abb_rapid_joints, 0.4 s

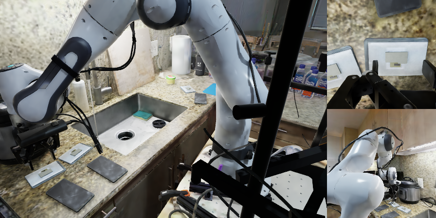R joints 30 32 1 -105 -2 137 47, 557 334 59, 1 1 -100, 24 97 1, 69. Camera -89 639 577, 42 -78 -47, -88 -48 0
MoveAbsJ [29.5,31.6,1.5,-105.0,-2.4,137.4,47.0], vmax, fine, tool0;
g_MoveTo 68.9;

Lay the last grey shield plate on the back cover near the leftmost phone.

MoveAbsJ [29.3,19.9,1.6,-113.5,-1.8,133.2,46.2], vmax, fine, tool0;
g_MoveTo 88.6;
